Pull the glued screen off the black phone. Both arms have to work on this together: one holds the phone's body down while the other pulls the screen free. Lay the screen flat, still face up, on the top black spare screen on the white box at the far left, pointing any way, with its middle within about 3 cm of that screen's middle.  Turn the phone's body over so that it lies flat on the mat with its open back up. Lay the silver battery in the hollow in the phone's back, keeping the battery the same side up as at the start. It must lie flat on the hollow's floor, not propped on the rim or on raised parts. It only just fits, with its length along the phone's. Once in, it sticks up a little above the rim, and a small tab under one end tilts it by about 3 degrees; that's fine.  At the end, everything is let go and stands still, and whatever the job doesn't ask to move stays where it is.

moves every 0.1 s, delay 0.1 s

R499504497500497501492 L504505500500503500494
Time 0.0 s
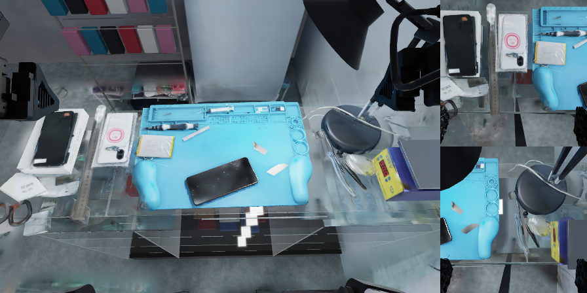C561 R564570311499588547600501500094 L426570307498589546600502501094

R497509494501493501492 L508509499501506499494
R494520486503485503500 L520522498502513498500
R489524479506477505500 L531528497505521498500
R483528472510467507500 L545535497509530496500
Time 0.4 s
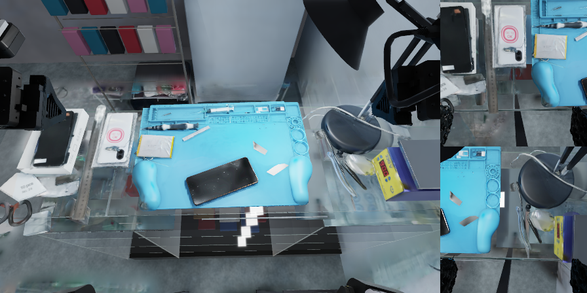C561 R564577308495590543600503505087 L428577306501591542600501496089

R477531471513459509500 L552539499513536495500
R469534476514454510500 L556543502514539494500
R461533481515451510500 L558543504515541493500
R450529490516450511500 L559542507516542493500
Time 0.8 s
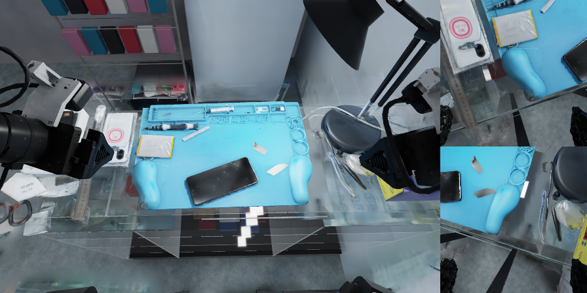C561 R560592296473588540593513536087 L442595302519590540594496465089

R444526495517451511500 L559542507516542492500
R439523500517453512500 L560541506517542491500
R436523502516453513500 L560541505517542491500
R437525503513455514500 L560543507515539491500
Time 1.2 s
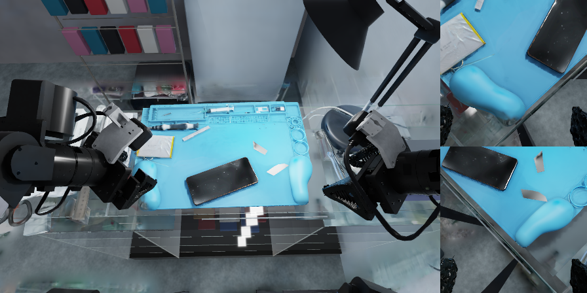C561 R544604293448581528564515575087 L459613301539586534572495431089

R438526503512457514500 L559545508514536491500
R438526503512458515500 L552539512513527491500
R439526502511459516500 L546532514512521492500
R440526502510460516500 L536519516511513493500
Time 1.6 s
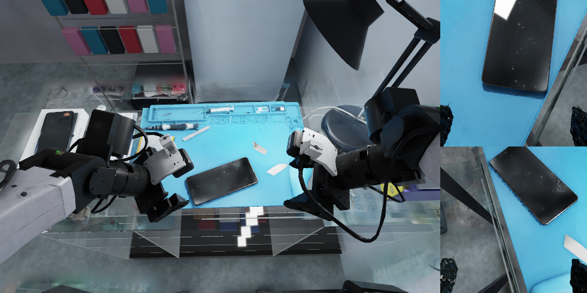C561 R528614293435575508528514595087 L473630300551583523548495412089

R440527501510460516500 L528512514509508493500
R444526508509465516500 L519504510507504494500
R448523519509469515500 L514502506504503495500
R457518533509478514500 L510500502502502496500
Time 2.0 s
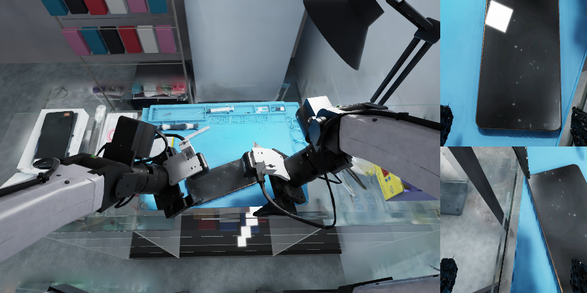C561 R510629292430568479481511598087 L481636304556579525539501408089

R464515538507484512500 L508500499500502496500
R475510532504491510500 L506500497499501496500
R482506525501495509500 L506501496498501497500
R488500512499498507500 L506501495498502497500
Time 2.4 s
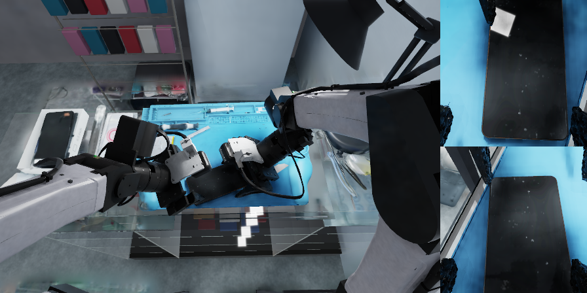C561 R501636303430567473466503594087 L482636306557578526538503408089

R490496505497499507500 L505501494498502497500
R492493500497499506500 L505501495498502497500
R492493498496499506500 L504501496
R493493497496499506500 L503500498
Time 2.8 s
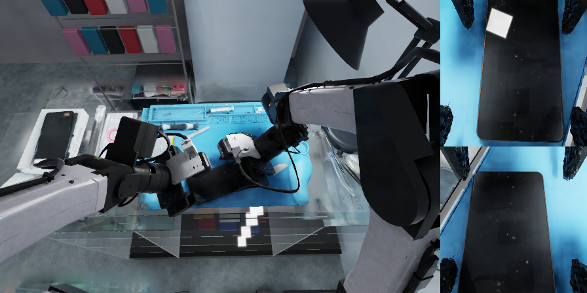C561 R500638307430566474465500594087 L483637305558577525538502407089

R493493497496499506500 L502500499
R493493497496499505500
R494494496496499504500
R496495494495499503500
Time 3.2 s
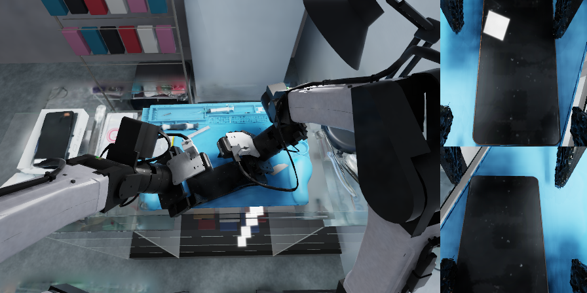C561 R499638308428564473464498593087 L484636305560577524537501407089

R498497493496500501500
R500499494496500500500
R501500496
R501500497
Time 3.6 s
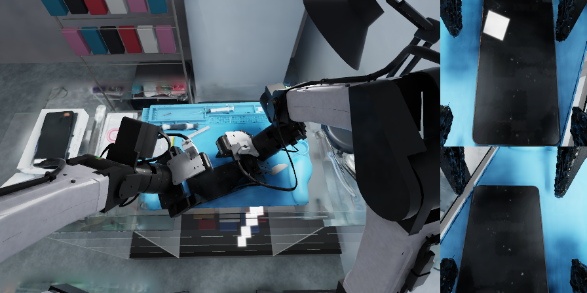C561 R498636307427561471464500593087 L484636305560577524537501407089

hold
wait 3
R499502498 L498501498
R498503496 L497502496
R498506496501499500500 L497504495
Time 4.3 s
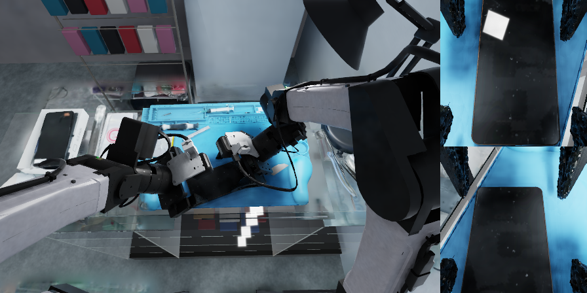C561 R498636306427561470463502593087 L484637304559577524537500407089

R499508496 L497504497
R499509497 L498502499
R500511498 L499502502
R500512499 L499502503
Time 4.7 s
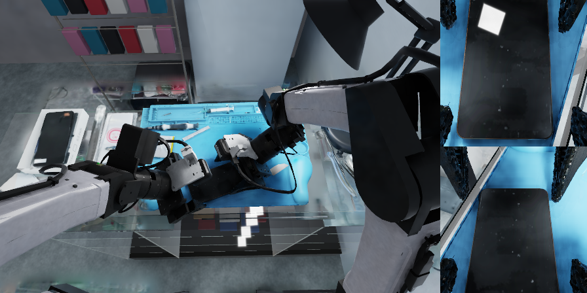C561 R497637305427561469462502593087 L483639302559577522537499407089

R500512500 L499502504
R500512500 L499503503
R500509501 L499501503
R500507501 L499500503
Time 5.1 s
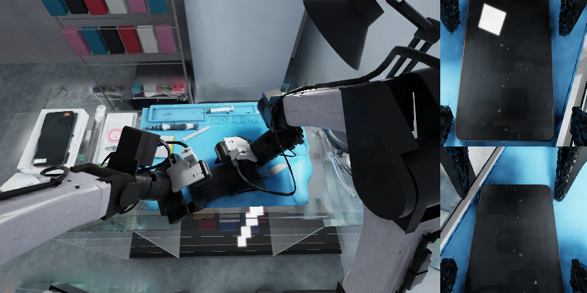C561 R497639305427561469462502593087 L483640302559577523537499407089

R500506501 L499499503
R500506500 L499499503
R500506500 L499499502
R500505500 L499499502
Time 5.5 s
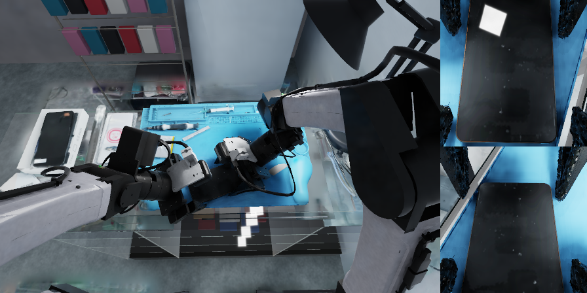C561 R497640305427561469462501593087 L483640302559577524537500407089

R500503501
hold
hold
hold
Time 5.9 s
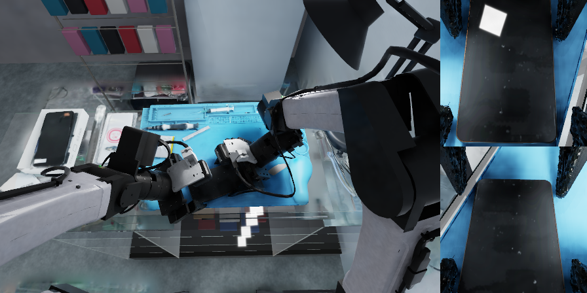C561 R497641305427561470462500593087 L483640302560577524537500407089

hold
hold
R500500499499500500484 L500499501501500500495
R500500499499500500484 L499499502501500500495
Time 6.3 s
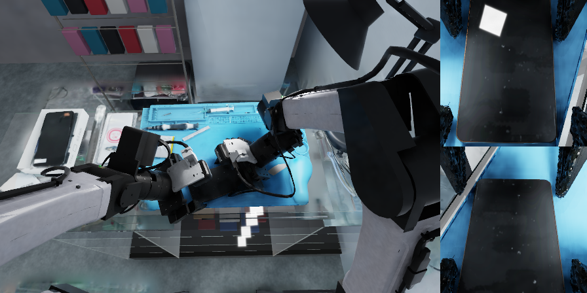C561 R497641305427562470463500593083 L483640302560577524537500407088

R500506498500499498492 L499499502
R499511497501498497500
R498516497502497496500
R498520496502497495500
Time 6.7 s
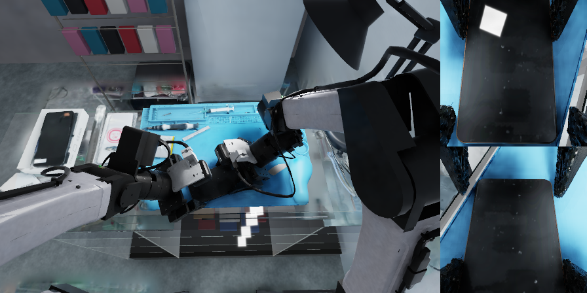C561 R497641305427561470463501593075 L483640303560577524536501407085

R498523496502496495507
R498523495502496495500
R498526494502496494500
R497529494503495493500
R497531493503495493500
R497534493503495492500
R497534493503495492500
R497534493503495492500
R497534493503495492500
R497534493503495492500
R497534493503495492500
R497534493503495492500
R497534493503495492500
R497533493503495492500
R497533493503494492500
R497534493503494492500 L500499502
R497534493503494492500 L500499501
R497533493503494492500
R497533493503495492500
R497533493503494492500
R497534493503494492500
R497533493503494492500
R497533493503494492500
R497533493503494492500
R497533493503494492500
R497533493503494492500
R497533493503494492500
R497533493503494492500 L500500500499500500475
R497533493503494492500 L500500500499500500475
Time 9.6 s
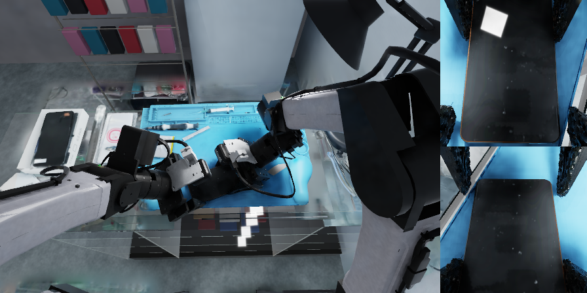C561 R497641305427561470463501593075 L483640303560577524537501407079

R497533493503494492500 L500500500499500500486
R497533493503494492500 L500500500499500500487
R497533493504494492500 L500500500499500500487
R497533493504494492500
R497533493503494492500
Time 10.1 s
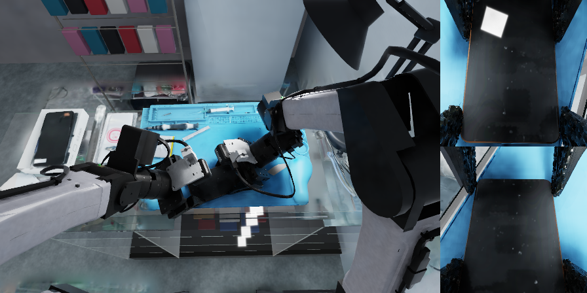C561 R497641305427561470463501593075 L483640303560577524537501407073

R497533493504494492500
R497533493504494492500
R498533493503494492500 L501501498500500500491
R498533493503494492500 L501503494
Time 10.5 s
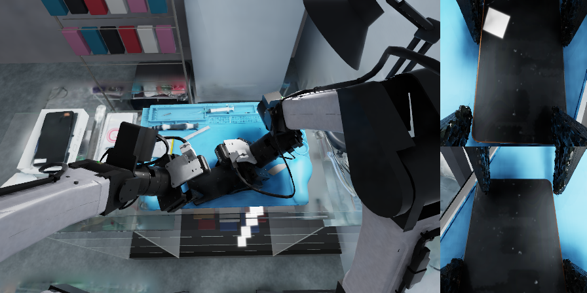C561 R497641305427561470463501593075 L483639305559576525538502407060

R498533493503494492500 L500504494
R498533493503494492500 L500500500500500500500
R498533493503494492500
R497533493503494492500
R497533493503494492500
R498533493503494492500 L500500498
R498533493503494492500 L499500496499500501500
R498533493503494492500 L499501495
R497533493503494492500 L499502495
R497533493503494492500 L499504495
R498533493503494492500 L499506495
R498533493503494492500 L499507495
R498533493504494492500 L499508495
R498533493503494492500 L500507495
R498533493503494492500 L500507496
R498533493503494492500 L499506496
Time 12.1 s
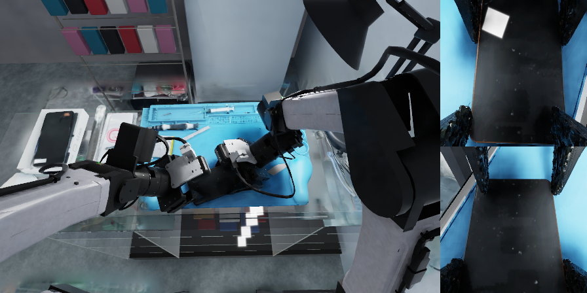C561 R497641305427561470463501593075 L483639304560576525538501407060

R497533493503494492500 L499506496
R498533493503494492500 L499506496
R498533493503494492500 L499506496
R498533493503494492500 L499506496
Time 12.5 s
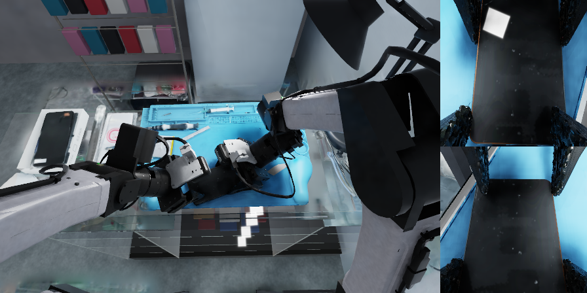C561 R497641305427561470463501593075 L483639305560576526538502407060

R498533493503494492500 L499506495
R498533493503494492500 L498505495
R497533493504494492500 L498505495497500501500
R498533493503494492500 L498505495497500501500
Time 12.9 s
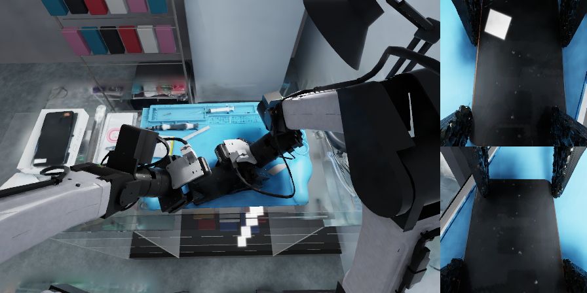C561 R497641305427561470463501593075 L483640305560575527537503407060

R498533493503494492500 L498505495497500501500
R498533493503494492500 L498496494499500502525
R498533493503494492500 L498486494501500503525
R497533493503494492500 L497487495501500503514
